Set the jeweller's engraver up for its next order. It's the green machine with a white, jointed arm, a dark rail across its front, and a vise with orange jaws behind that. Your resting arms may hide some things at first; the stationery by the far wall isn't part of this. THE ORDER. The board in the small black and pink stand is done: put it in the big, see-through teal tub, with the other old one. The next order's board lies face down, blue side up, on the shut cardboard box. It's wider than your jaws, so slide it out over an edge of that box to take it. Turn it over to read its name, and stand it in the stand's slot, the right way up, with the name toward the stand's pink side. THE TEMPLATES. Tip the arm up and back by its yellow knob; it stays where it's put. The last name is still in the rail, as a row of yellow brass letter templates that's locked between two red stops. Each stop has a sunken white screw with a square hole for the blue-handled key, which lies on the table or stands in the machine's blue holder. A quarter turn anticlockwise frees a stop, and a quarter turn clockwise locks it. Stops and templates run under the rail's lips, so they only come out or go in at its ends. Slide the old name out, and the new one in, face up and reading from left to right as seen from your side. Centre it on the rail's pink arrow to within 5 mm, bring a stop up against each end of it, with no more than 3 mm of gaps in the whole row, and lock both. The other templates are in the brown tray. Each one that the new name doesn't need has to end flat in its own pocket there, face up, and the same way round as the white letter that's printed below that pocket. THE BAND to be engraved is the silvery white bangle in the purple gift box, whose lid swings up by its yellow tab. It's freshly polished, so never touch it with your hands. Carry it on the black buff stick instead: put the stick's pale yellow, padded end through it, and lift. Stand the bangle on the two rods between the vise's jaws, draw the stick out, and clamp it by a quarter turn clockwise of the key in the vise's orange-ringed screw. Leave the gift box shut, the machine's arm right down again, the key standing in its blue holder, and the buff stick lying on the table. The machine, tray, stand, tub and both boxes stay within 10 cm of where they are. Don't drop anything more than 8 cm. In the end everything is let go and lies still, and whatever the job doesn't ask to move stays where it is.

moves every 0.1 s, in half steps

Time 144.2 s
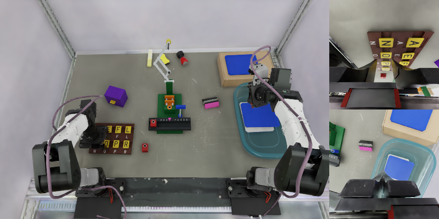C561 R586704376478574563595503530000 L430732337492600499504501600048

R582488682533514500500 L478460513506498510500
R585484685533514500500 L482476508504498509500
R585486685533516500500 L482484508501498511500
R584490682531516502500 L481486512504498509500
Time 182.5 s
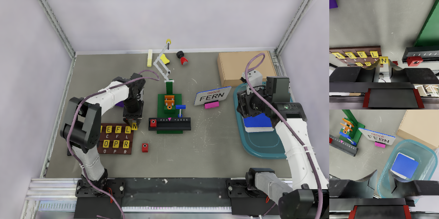C561 R573691358469570564590500543039 L463730358501600498600499494026

L558494515502486499490
L550490515504490499490
L538488512504492499490
L531488508504494499490
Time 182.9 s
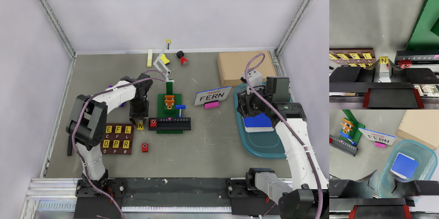C561 R573691358469570564590500543039 L469731358501600498600499497026

L521486507504494499490
L516484510504494499490
L514484510
L514484512
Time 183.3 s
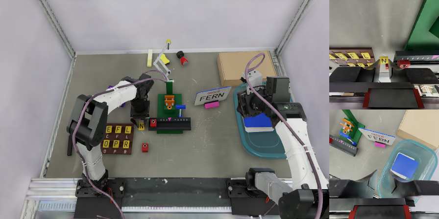C561 R573691358469570564590500543039 L470731358501600498600499498026

L512486509
L512486509
L511488507
L506492501
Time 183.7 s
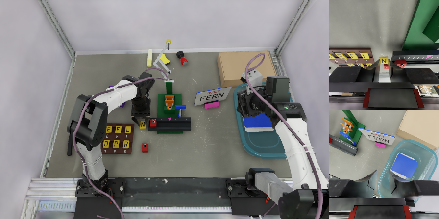C561 R573691358469570564590500543039 L472730360502600500600498499026

hold
hold
hold
hold
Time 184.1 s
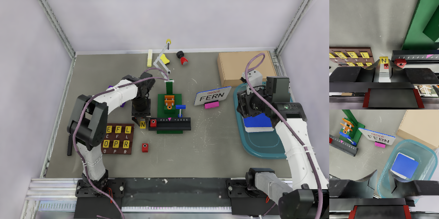C561 R573691358469570564590500543039 L472729359501600500600499500026

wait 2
L501500502
L503500503
L506500501
L510500502
L512500501
L515500500
L513502499
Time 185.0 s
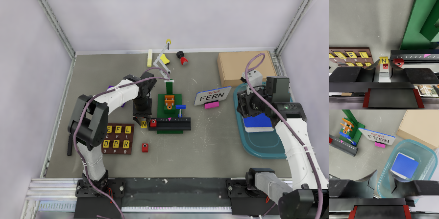C561 R573691358469570564590500543039 L473729360501600500600499499026

L513502499
L511504499
L510502501
L511502499
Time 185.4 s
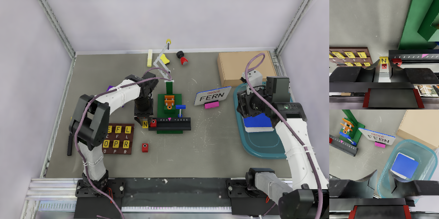C561 R573691358469570564590500543039 L474729359501600500600499499026

L510502501
L513502499
L516502500
L516502500
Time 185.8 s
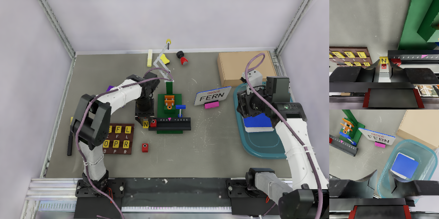C561 R573691358469570564590500543039 L475729359500600500600500499026

L516502500
L514500501
L512500501
L510500501
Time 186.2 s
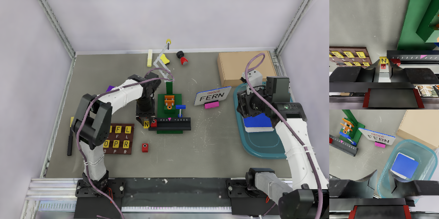C561 R573691358469570564590500543039 L476729359499600500600501499026

L510500501
L510500501
L508502500
L506500501
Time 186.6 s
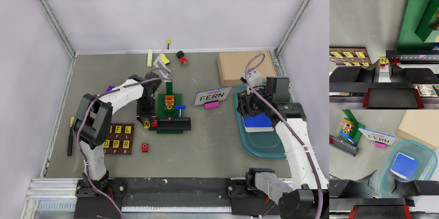C561 R573691358469570564590500543039 L476729359500600500600500499026

L504500501
hold
hold
L506500501
L510500502
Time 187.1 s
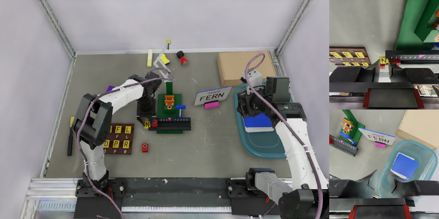C561 R573691358469570564590500543039 L477729359500600500600500499026

L520500501
L529500501
L529500501
L525500500
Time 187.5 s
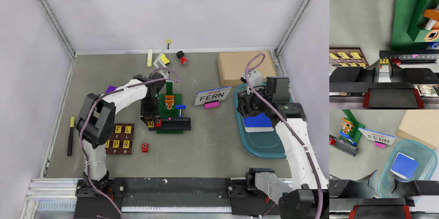C561 R573691358469570564590500543039 L481729359501600500600499499026

L514500501
L506500501
hold
hold
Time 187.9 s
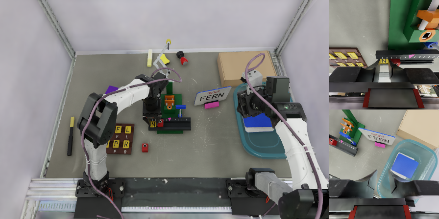C561 R573691358469570564590500543039 L483729359502600500600498499026

hold
hold
L498500501500500502514
L498500501500500502510
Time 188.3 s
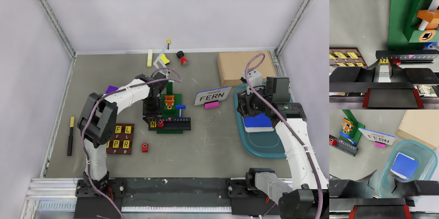C561 R573691358469570564590500543039 L484729360502600500600498499031

L498500500500500500508
L497502497
L495504495
L495504495
L495500495
L495498495
L495484495
L495470495
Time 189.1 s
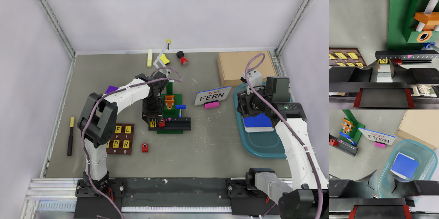C561 R573691358469570564590500543039 L484729360502600500600498499035

L490450491
L489432493
L470428480
L450428469502502499500
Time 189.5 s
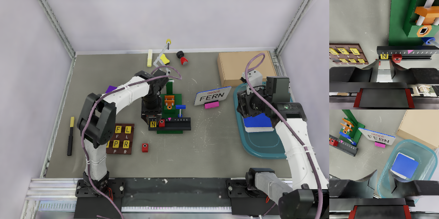C561 R573691358469570564590500543039 L483724358501600498600499499035

L424446450
L401472436
L383510423500506502500
L382534427502508500500
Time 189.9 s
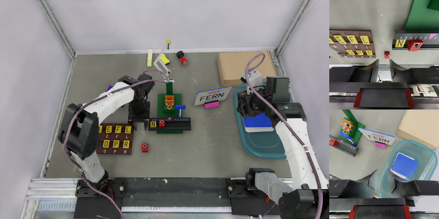C561 R573691358469570564590500543039 L468721348500600497600500501035

L399550442505510497500
L414558456507510496500
L443552480510510494500
L461548490511510497500
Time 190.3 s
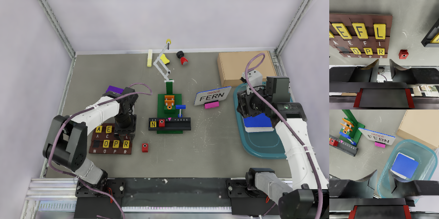C561 R573691358469570564590500543039 L455729338499600495600501500035

L481530503511510497500
L488518505511508497500
L494506509509506496500
L492500506509504496500
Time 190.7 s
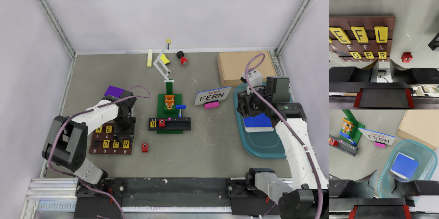C561 R573691358469570564590500543039 L454733338500600497600500497035

L493498502507502498500
L492498500505502497500
L494498499
L492498498
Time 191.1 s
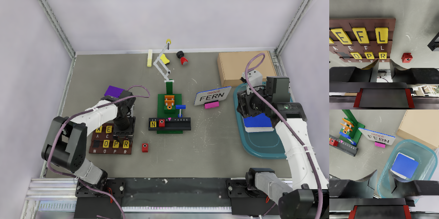C561 R573691358469570564590500543039 L453733339501600498600499497035

L494498499
hold
hold
hold
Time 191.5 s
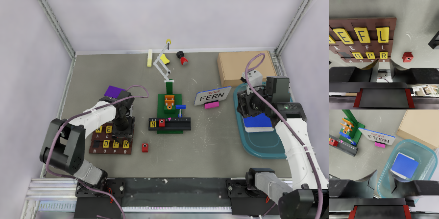C561 R573691358469570564590500543039 L453732339501600500600499496035

hold
L498506500
L498508500
L498516500
L500524500
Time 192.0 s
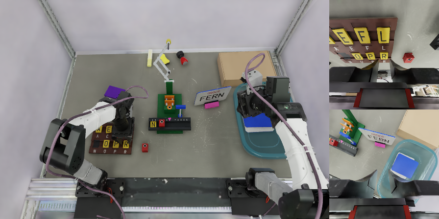C561 R573691358469570564590500543039 L452733339501600500600499496035

L500526500
L500526500
L500522502
L501520502
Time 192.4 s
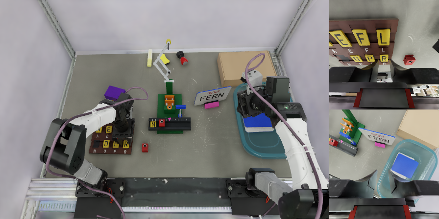C561 R573691358469570564590500543039 L452735339502600501600498496035

L500516500
L500514498
L499512496
L499510496
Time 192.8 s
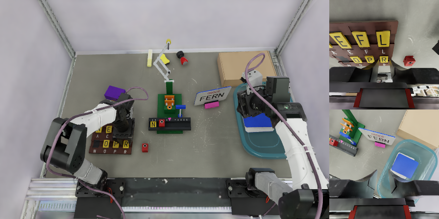C561 R573691358469570564590500543039 L453736339502600502600498496035

L499510496
L499510496
L500506498
hold
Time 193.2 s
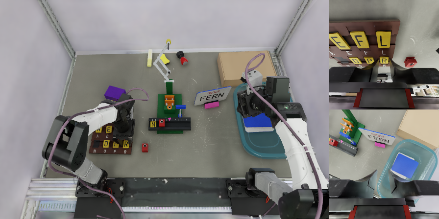C561 R573691358469570564590500543039 L452737339501600499600499496035

hold
hold
L500498500500500500480
L500500500500500500480
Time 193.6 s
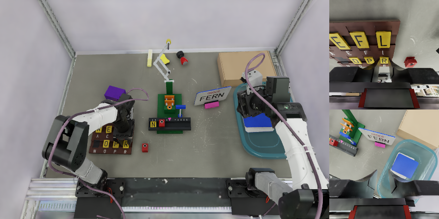C561 R573691358469570564590500543039 L452737339501600499600499496028

L500498500500500500485
L500498500500500500490
L500498500500500500490
L500498500500500500490
L500496500
L500494500
L500480500
L500468500
L503454505
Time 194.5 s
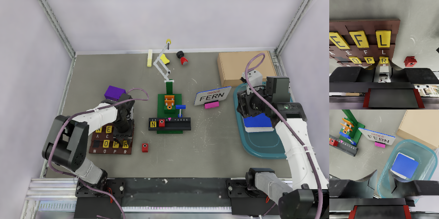C561 R573691358469570564590500543039 L452737338501600498600499496025

L508440510
L522442536
L536450554
L551462575504498499490
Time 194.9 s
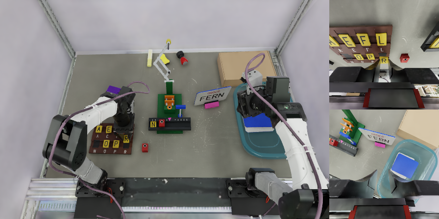C561 R573691358469570564590500543039 L455730344502600500600498496025

L563480584500496500490
L565490578
L562492571498494500490
L554492547500494500490
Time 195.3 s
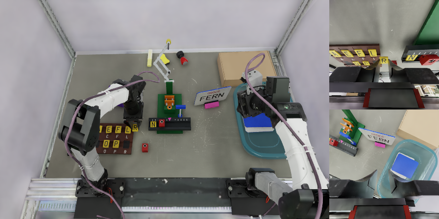C561 R573691358469570564590500543039 L463730356502600499600498496025

L548492529
L541492510
L536492503
L528492503
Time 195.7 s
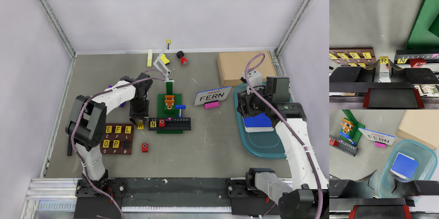C561 R573691358469570564590500543039 L470730358501600499600499497025

L522492503
L515492506
L511490507
L509490506
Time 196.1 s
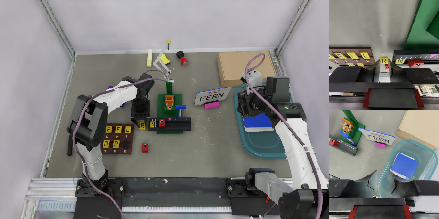C561 R573691358469570564590500543039 L471730358501600499600499498025

L509490506
L509490506
L509492506
L505496503
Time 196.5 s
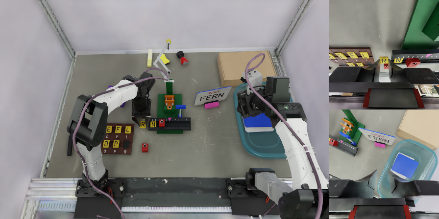C561 R573691358469570564590500543039 L472729359502600500600498498025

hold
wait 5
L502500500
L506500501
L510500502
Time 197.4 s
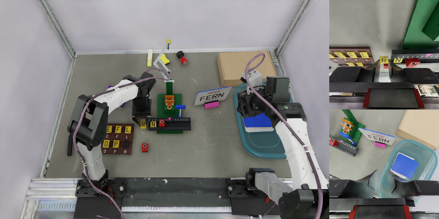C561 R573691358469570564590500543039 L472729359502600499600498499025

L512500501
L512500501
L511500499
L508500500
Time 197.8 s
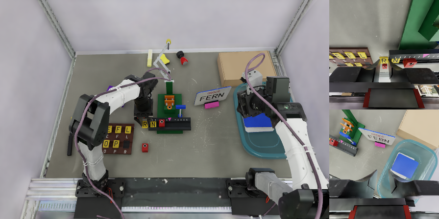C561 R573691358469570564590500543039 L474729359502600499600498498025

L508500500
L508500500
L510500501
L513500499
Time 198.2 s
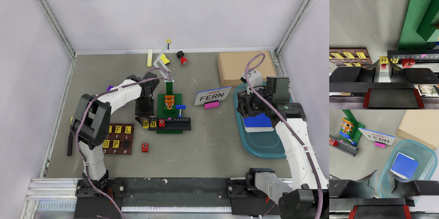C561 R573691358469570564590500543039 L475729359501600499600499498025

L513498499
L510498501
L506500500
hold
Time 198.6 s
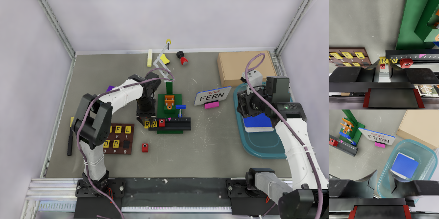C561 R573691358469570564590500543039 L477729359501600499600499498025

hold
hold
L506500501
L508500500
L518500501
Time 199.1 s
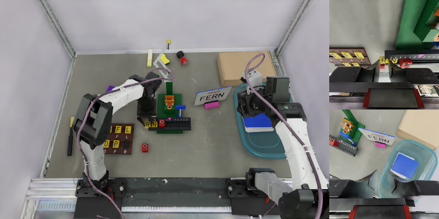C561 R573691358469570564590500543039 L477729359501600499600499498025

L527498501
L531498500
L529498501
L520498501
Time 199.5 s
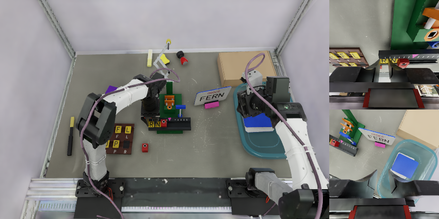C561 R573691358469570564590500543039 L482729359501600499600499498025

L512500501
L506500500
L504498501
L504500501
